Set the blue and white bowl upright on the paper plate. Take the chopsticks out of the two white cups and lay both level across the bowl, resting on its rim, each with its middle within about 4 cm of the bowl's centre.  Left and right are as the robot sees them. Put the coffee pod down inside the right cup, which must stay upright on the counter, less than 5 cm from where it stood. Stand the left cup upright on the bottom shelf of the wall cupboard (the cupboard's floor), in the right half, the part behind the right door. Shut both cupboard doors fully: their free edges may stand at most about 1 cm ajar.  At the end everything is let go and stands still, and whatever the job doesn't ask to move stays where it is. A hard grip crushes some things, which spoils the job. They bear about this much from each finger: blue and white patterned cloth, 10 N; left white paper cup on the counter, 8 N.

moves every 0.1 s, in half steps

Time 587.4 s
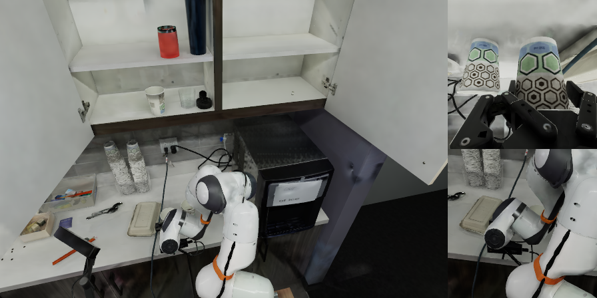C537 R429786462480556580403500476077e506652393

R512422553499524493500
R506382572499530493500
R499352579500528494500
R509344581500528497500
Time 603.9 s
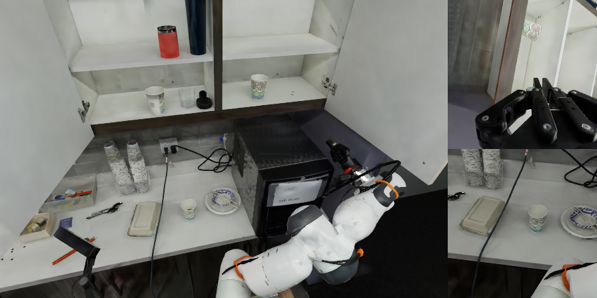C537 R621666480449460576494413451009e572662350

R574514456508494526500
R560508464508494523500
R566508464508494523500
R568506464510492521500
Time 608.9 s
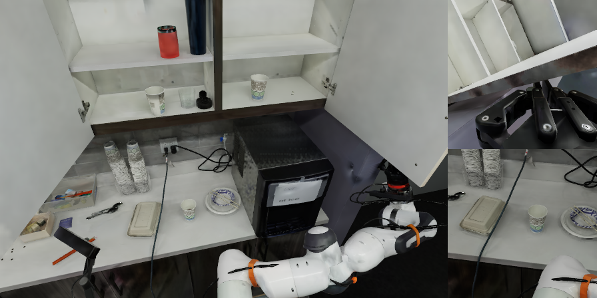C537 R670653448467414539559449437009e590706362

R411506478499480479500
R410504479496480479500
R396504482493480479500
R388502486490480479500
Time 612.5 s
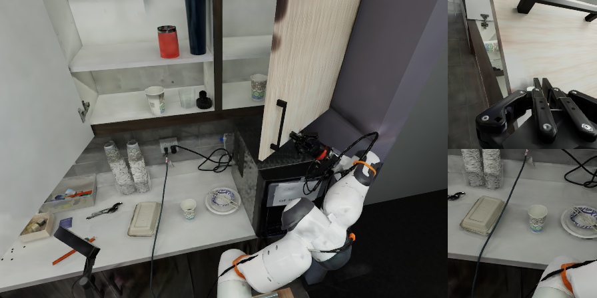C537 R573650471413455522543411489009e570662359

R421526571486504483500
R436526557487504484500
R435526563486504486500
R437526567486504486500
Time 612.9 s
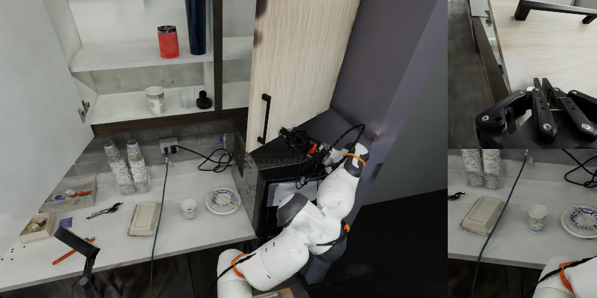C537 R564650480412459523541409492009e567660363

R434526575485504487500
R447524560487504487500
R447520569486504488500
R449518574486504488500
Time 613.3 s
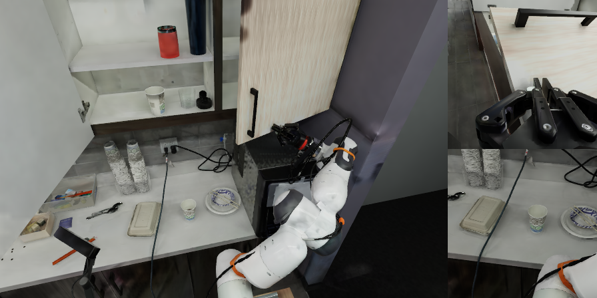C537 R557651489411461525539408496009e565660367

R448516584485506487500
R459514567489506489500
R459516573489506491500
R462516579489506494500
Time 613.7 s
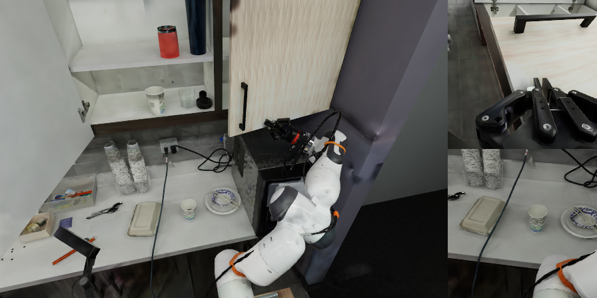C537 R550651499411464528537407500009e563660371

R463516589487508496500
R474516570489508497500e487508535
R476516570490508498500e487510535
R482514568492508500500
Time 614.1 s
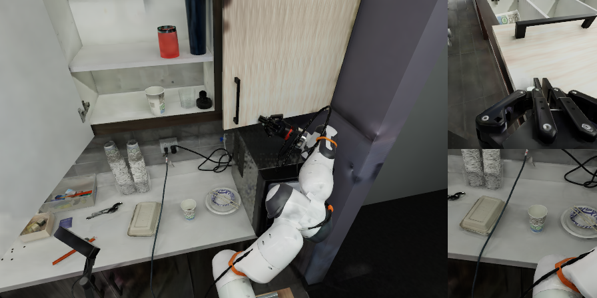C537 R544652508411466532537407504009e561661376

R488510565491510503500
R491510559493510501500
R495510547494508503500
R499510540496506501500
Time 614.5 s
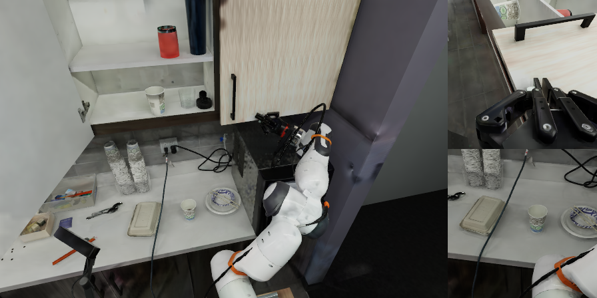C537 R541652515413466535538408505009e560662379

R502508537
R507508535
R505508537
R505510537
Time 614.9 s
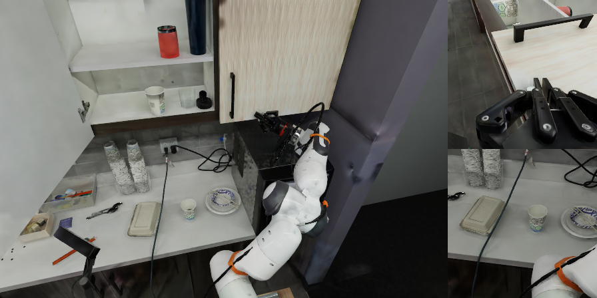C537 R541652517413466535539408506009e560663381

R504510538
R504510538
R505512531499504496500
R505512531499506496500
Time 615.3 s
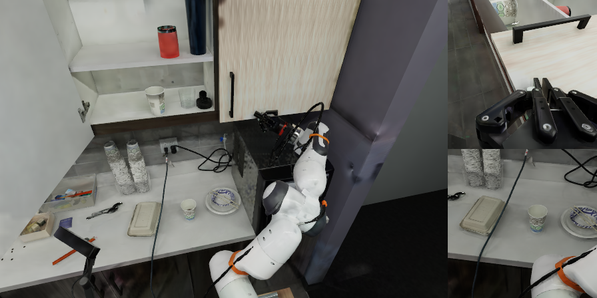C537 R541652519413465535540408506009e560665383

R505512531499506496500
R505512531499508496500
R505512531497508494500
R505512531497508494500
R505512531497508494500
R505512531497508494500
R500504503499502496500
R493496473500496497500
R492496472500494497500
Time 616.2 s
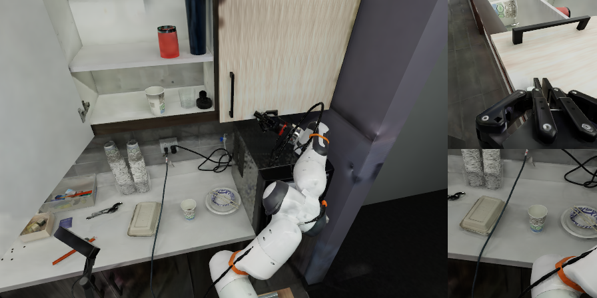C537 R540651518413464533540408506009e560665383

R488490445500490497500
R487490423500486497500
R488496431499490496500
R478502423497488494500
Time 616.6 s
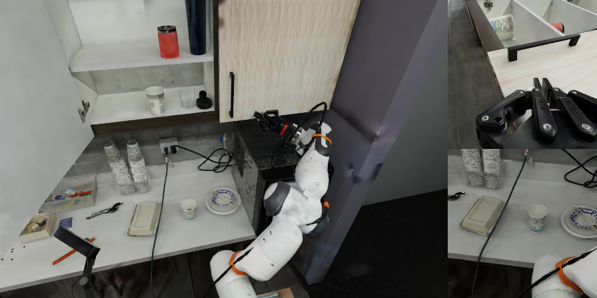C537 R539648511411462526541409506009e561664381

R464506417497488494500
R452506407497484494500
R461512429494490494500
R447512440494490494500
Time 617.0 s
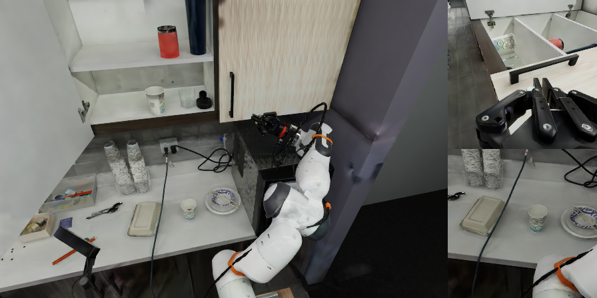C537 R534646500409462517540409509009e559659376

R433510445494490497500
R416506442496486499500
R434510455496492499500
R430510462496492499500
